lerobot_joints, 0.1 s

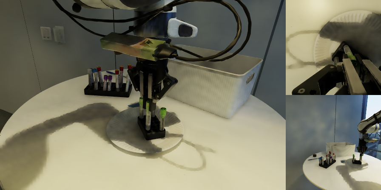R joints -7 -27 -22 -142 -12 117 -5, 349 -209 110, -1 0 -100, 28 96 0, 15. Camera -57 -355 346, 83 34 -44, 39 -92 3
{"j1.pos": -6.9, "j2.pos": -27.1, "j3.pos": -21.6, "j4.pos": -142.0, "j5.pos": -11.5, "j6.pos": 116.5, "j7.pos": -5.3, "grip.pos": 17}

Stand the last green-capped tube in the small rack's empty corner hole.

{"j1.pos": -6.9, "j2.pos": -26.5, "j3.pos": -21.9, "j4.pos": -142.6, "j5.pos": -11.6, "j6.pos": 118.1, "j7.pos": -5.2, "grip.pos": 0}
